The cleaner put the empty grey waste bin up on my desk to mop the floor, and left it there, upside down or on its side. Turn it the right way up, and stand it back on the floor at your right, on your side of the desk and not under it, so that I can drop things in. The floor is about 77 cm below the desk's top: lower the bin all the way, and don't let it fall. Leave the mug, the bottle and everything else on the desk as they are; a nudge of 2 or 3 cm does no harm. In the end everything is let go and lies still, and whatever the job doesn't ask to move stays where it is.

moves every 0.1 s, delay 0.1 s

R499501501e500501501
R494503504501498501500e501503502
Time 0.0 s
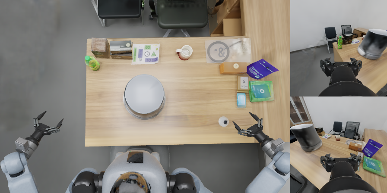C584 R627770256460557572588501548104e605745131 L373770259532557576592500461104e378741116

R488507508502496503500e502505505
R481509512503494504500e502508508
R476511514504493505500e503511510
R470512517505491506500e503512513
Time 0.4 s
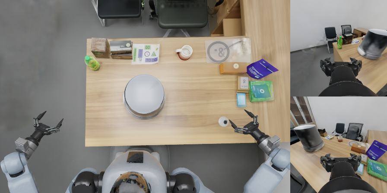C584 R621773260453553571584503554104e605748134 L373770259532557576592500461104e378741116

R465514519506489507500e504514516
R460513521507488507500e505514519
R456512522507488507500e505515521
R453511522507487508500e505515524
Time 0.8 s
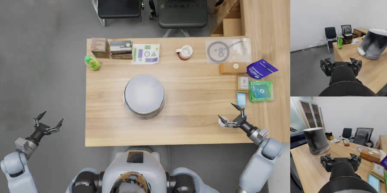C584 R605778268438542566574505567104e607753140 L373770259532557576592500461104e378741116

R450509522508486508500e506514526
R449508520509486508500e506512527
R448506518509486508500e506511528
R448505516508486507500e506509530
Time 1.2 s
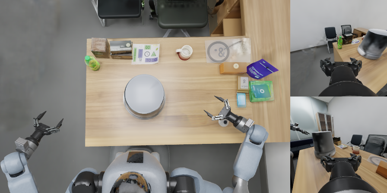C584 R584782276421526556559503581104e609759151 L373770259532557576592500461104e378741116

R449502514509486507500e506507531
R450501511509486506500e506505531
R453503508508487505500e506503531
R457501506508488505500e505501530
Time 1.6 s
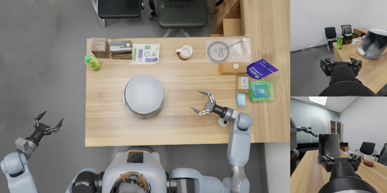C584 R563783282410511541541496591104e612762163 L373770259532557576592500461104e378741116

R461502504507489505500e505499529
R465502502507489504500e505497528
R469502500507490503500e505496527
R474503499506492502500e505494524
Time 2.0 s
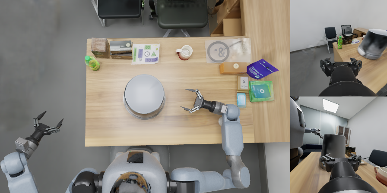C584 R546783283404501526526488596104e614761175 L373770259532557576592500461104e378741116

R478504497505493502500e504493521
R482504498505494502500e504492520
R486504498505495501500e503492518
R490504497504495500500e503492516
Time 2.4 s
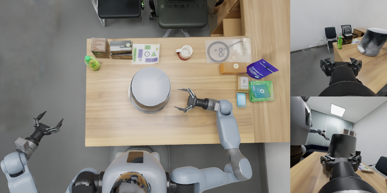C584 R537785281401496517517480597104e615758184 L373770259532557576592500461104e378741116

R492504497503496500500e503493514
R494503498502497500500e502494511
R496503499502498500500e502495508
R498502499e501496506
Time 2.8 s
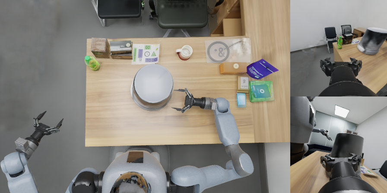C584 R534786280401495511512476596104e616756189 L373770259532557576592500461104e378741116

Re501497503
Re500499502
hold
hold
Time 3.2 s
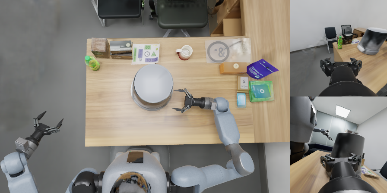C584 R533787280401495510511475596104e617755190 L373770259532557576592500461104e377740117

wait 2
L501500502500501500500e498499502
L503499509501504501500e491496507
L506498517503507502500e481491514
L509498525504510503500e474486522
L513498532504513504500e467483531
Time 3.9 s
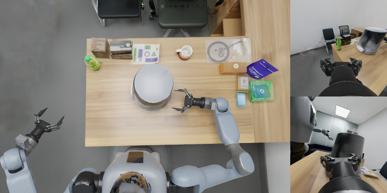C584 R534786280401495511511475596104e617755190 L375769264536555575589504454104e372738122

L519499538505516504500e463480541
L526501543506518504500e462478549
L532504545506520504500e463477558
L540507545506522503500e467477566
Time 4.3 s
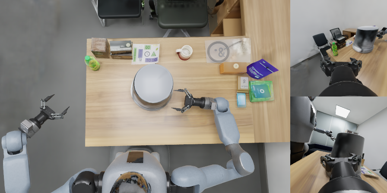C584 R534786280401495511511475596104e617755190 L386767281552552568574514434104e357730140

L547510544506522502500e472479573
L554513541506523501500e480481578
L560515537507523500500e488484581
L565518532507523499500e496488582
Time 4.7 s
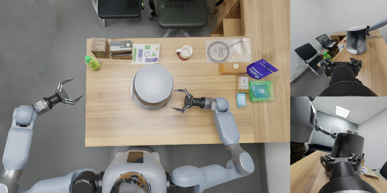C584 R534786280401495511511475596104e617755190 L409770299572546552546524415104e347721170

L568520525506523499500e504493581
L568520518506522498500e512495577
L566518512506520497500e517498570
L563519506505518497500e521501563
